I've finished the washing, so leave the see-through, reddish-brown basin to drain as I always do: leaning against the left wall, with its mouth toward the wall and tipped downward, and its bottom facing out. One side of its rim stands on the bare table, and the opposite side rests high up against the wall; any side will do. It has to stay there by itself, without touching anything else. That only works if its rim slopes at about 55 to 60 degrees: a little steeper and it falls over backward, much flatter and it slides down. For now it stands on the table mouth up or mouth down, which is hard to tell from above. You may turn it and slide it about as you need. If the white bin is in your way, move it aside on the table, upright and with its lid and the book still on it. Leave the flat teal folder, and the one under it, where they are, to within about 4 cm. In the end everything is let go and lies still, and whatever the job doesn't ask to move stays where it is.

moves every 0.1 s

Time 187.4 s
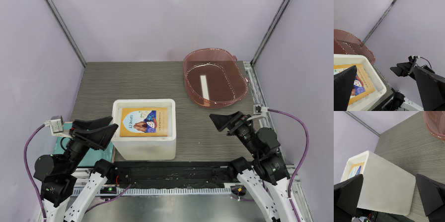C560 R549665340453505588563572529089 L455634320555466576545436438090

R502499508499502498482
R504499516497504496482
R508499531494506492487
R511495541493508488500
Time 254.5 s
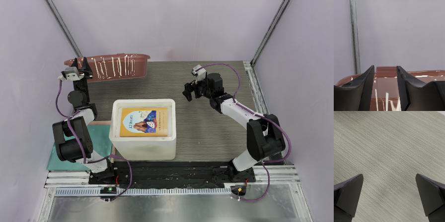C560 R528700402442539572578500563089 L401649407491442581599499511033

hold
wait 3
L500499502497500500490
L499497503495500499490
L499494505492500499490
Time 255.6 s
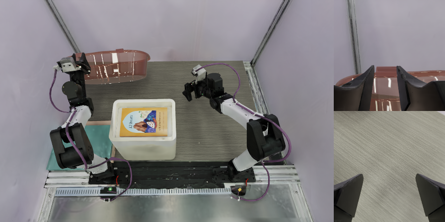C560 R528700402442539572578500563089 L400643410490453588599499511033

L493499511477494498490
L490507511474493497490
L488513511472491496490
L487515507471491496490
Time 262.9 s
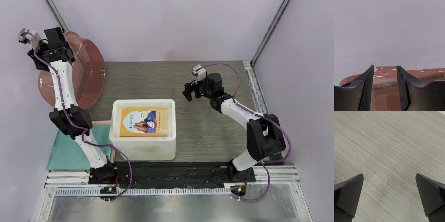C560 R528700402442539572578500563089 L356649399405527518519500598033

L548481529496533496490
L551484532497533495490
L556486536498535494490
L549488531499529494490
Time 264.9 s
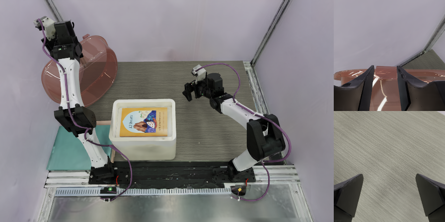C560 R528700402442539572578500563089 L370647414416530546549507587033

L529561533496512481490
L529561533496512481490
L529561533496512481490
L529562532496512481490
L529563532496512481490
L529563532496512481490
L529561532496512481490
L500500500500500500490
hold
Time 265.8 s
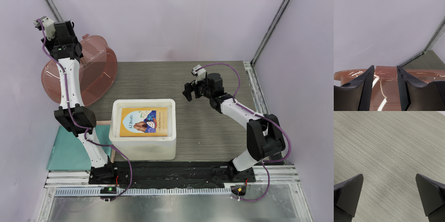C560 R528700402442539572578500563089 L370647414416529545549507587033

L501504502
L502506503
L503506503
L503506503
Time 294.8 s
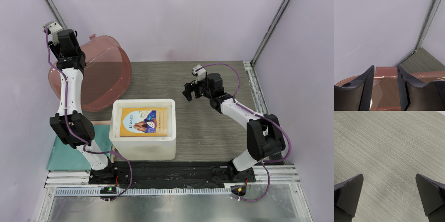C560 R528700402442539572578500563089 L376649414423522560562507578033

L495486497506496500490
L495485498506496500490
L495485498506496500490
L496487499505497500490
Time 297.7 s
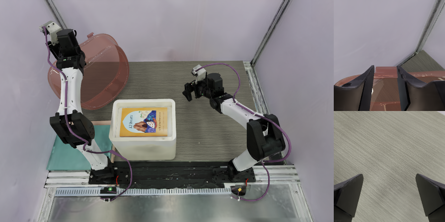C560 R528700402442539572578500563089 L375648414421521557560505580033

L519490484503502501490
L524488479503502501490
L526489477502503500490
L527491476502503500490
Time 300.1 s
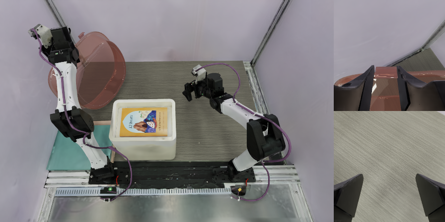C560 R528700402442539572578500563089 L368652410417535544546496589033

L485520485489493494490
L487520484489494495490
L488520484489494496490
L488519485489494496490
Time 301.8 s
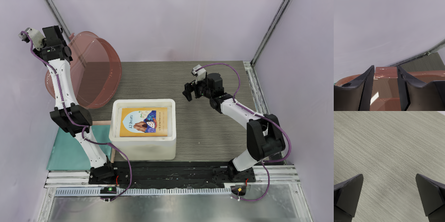C560 R528700402442539572578500563089 L360655407416541535536494593033

L501513491489500500490
L502512491490500500490
L502511492490501499490
L502511492491501499490
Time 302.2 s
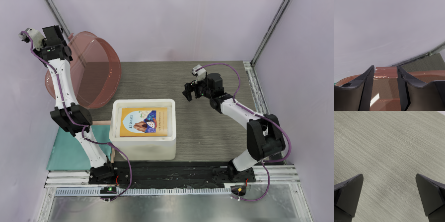C560 R528700402442539572578500563089 L360655407415541533534495594033

L502511493491501499490
L503510495492502499490
L503510496493502499490
L503509498494503499490
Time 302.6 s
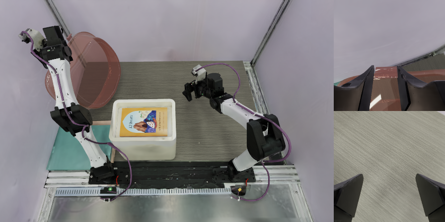C560 R528700402442539572578500563089 L359655405414541530532498595033

L503508499495503499490
L504508500495503498490
L505506502497504498490
L507505503498504497490
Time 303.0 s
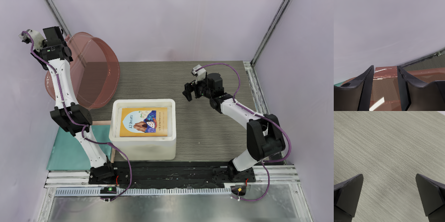C560 R528700402442539572578500563089 L358656404413541528532501595034

L506505504499504497490
L506505504499504497490
L505505503499503498490
L505505503499503498490
L505504503500503498490
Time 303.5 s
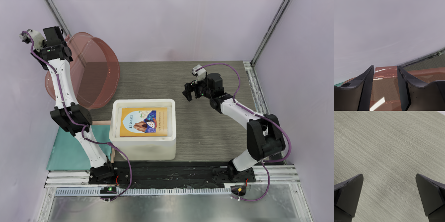C560 R528700402442539572578500563089 L359656404414541528532502595034

L504504502500502498490
L503504502500502498490
L503504503500502498490
L503504503500502498490
L503504503500502498490
L503504503
L503504503
L503503503
L503503503
L503503503
L500504501500500498490
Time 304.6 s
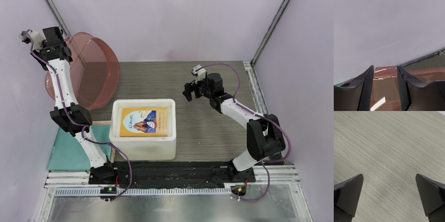C560 R528700402442539572578500563089 L358656404414542528532502595034

L497504500
L492506496500496498490
L487507494499494498490
L484508491499491499490
L480510488499488500490
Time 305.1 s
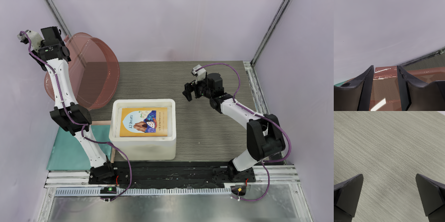C560 R528700402442539572578500563089 L357657403414544528532503595034

L479511484499486501490
L479512482498485502490
L480512481498485503490
L482512482498486504490
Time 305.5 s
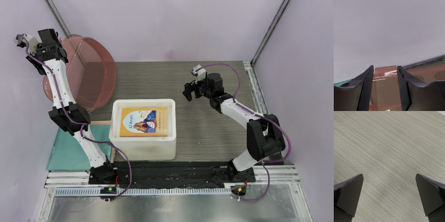C560 R528700402442539572578500563089 L353659400413545521525504597035

L485510484499487504490
L490508487499490503490
L492506488499491504490
L494505489499492504490
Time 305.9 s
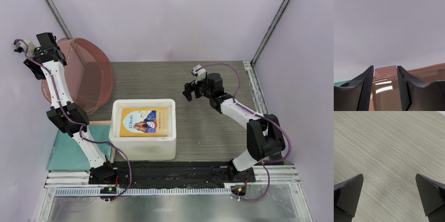C560 R528700402442539572578500563089 L349663394411543510515507599035

L496503493500493504490
L497501496502495503490
L497500498503495503490
L498499499503496503490
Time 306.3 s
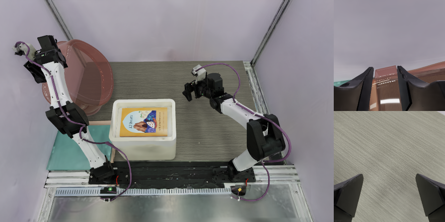C560 R528700402442539572578500563089 L348665392410544506512511599035

L498495502505497503490
L498491503506497504490
L497486505509496505490
L494480508512495507490
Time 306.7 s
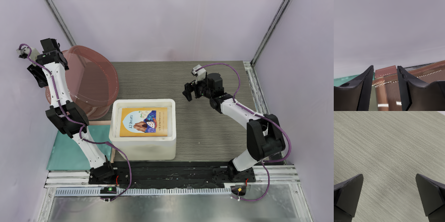C560 R528700402442539572578500563089 L350671389413549502515522596035

L492474512516494509490
L490470515520494511490
L490469515521494511490
L489470515521494511490
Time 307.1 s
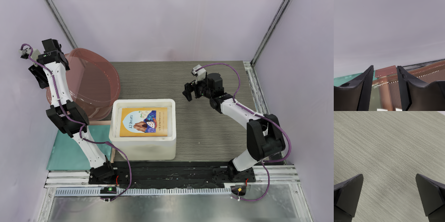C560 R528700402442539572578500563089 L351671388413550501515524596035

L489471514520494510490
L489472514520495509490
L489474514519496508490
L489476514518497507490
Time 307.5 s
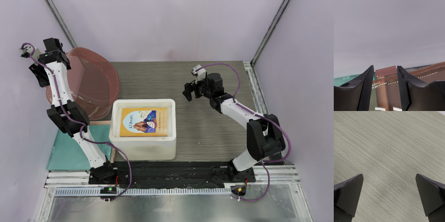C560 R528700402442539572578500563089 L351670389411546501512521597035

L491478513516498506490
L493481511514499505490
L494485509511500503490
L496489506508500502490
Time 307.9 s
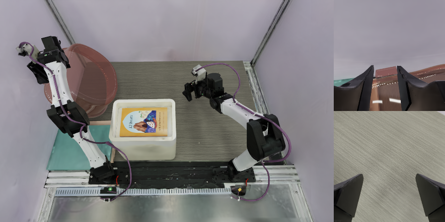C560 R528700402442539572578500563089 L349666392409542503509513599034

L498492503505501501490
L500494502503501500490
L501496501
L502499500
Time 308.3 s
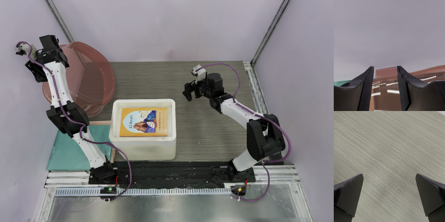C560 R528700402442539572578500563089 L348664393409540505509508599034

L502502500
L502503500
L502503500
L502503500
L502503500
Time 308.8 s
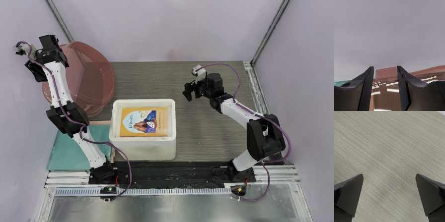C560 R528700402442539572578500563089 L348664393409540505509508599034

L502503499
L502503499
L502503499
L501503499
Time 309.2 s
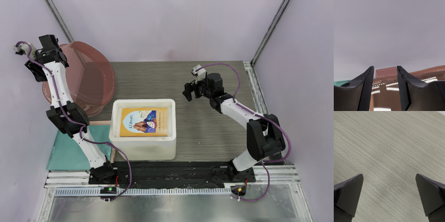C560 R528700402442539572578500563089 L348664393409541506509507599034

L501503499
L501502499
L500500499498501500490
L500499499
L499497499498501502490
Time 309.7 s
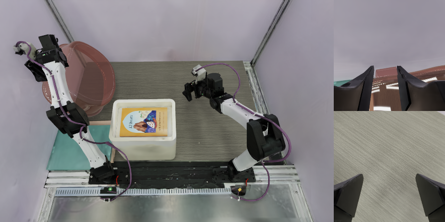C560 R528700402442539572578500563089 L348664393409541506510507599034

L499495499498502502490
L499494499498502502490
L498495500498501502490
L498498501
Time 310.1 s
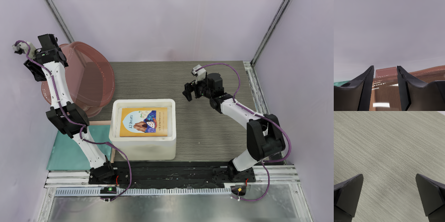C560 R528700402442539572578500563089 L349662392409541507511508599034

L498499501
L498499501
L498499501
L498499501
L498499501
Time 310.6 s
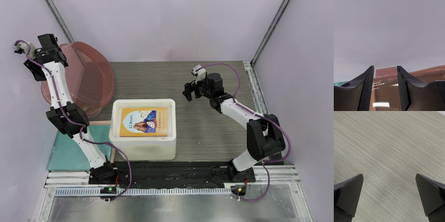C560 R528700402442539572578500563089 L348662393409540507511508599034

hold
hold
hold
hold
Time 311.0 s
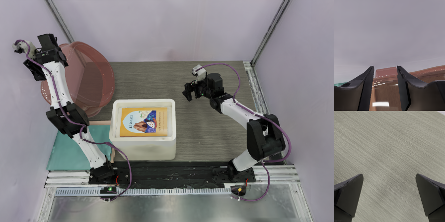C560 R528700402442539572578500563089 L348662393409540507512509599034

hold
hold
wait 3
L499502500
L499502500
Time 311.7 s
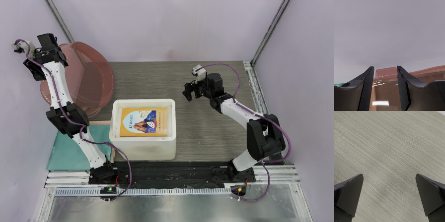C560 R528700402442539572578500563089 L348661393408540507511509599034

L500502500
L499501501
L499499501500500501490
L498497501
L498497503
L497496503500501501490
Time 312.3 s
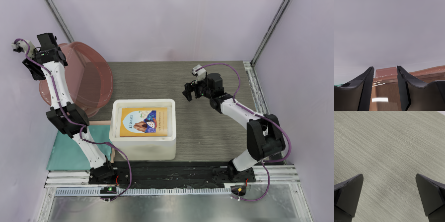C560 R528700402442539572578500563089 L348659392408538506511509599034

L496498503
L495503503
L494504504
L495504504
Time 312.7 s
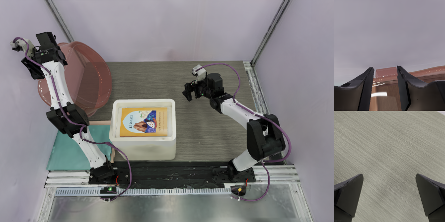C560 R528700402442539572578500563089 L347658392407537506511509599034

L495504504
L496505504
L496506505
L497506505
L497506505
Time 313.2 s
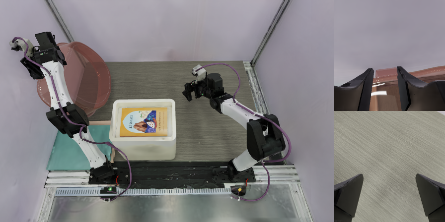C560 R528700402442539572578500563089 L347658392407537506511510599034

L497506504
L499505504
L501504504
L501504504
L501504504
L500504503
L500504503
L501504503
L501504503
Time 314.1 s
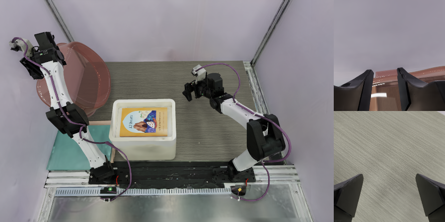C560 R528700402442539572578500563089 L346658392407537506510510599034

L500504503
L500504502
L500503501
L500503501
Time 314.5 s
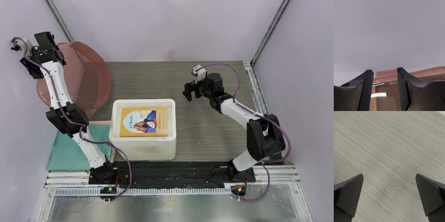C560 R528700402442539572578500563089 L346658393408537507512509599034

L500503500
L500503500
L500503500
L500503500
L500503500
L500503500
L500503500
L500503500
L500503500500500500528
L500503500500500500528
L500502499500500500526
L499495494
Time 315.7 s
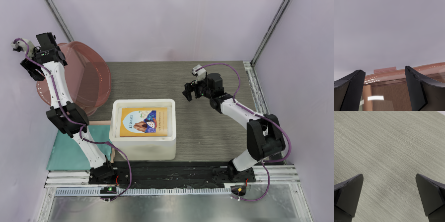C560 R528700402442539572578500563089 L347660395408538509513506599060

L499495492497499501500
L498495492497499501500
L499495492497499501500
L505489491497499501500
L511483491497499501500
L521475485497499501500
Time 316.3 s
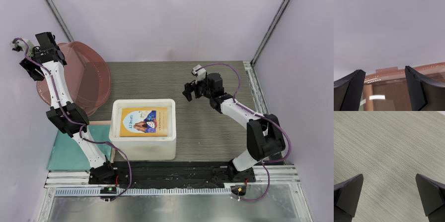C560 R528700402442539572578500563089 L347659394408539509513507599060

L531469482
L538465467
L542461455
L537459446
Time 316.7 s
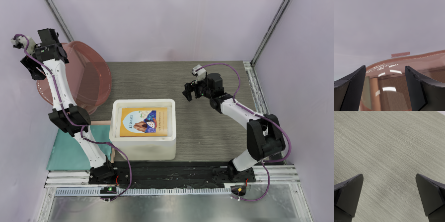C560 R528700402442539572578500563089 L355654389409540509514510599060

L532449438
L521455449502498503500
L515468465502498503500
L510481479501498503500
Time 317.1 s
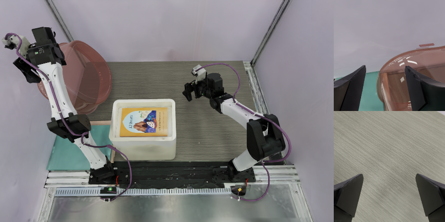C560 R528700402442539572578500563089 L359644378409540509513509599060

L508488487
L508488489
L507488489
L507488490
